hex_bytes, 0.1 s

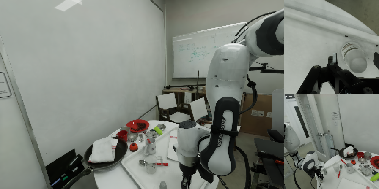R 183 588 426, 3 100 -1, -54 1 -84, 62. Camera 647, -2 25 97, 100 6 0

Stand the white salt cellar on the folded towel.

8048067FF800800800418
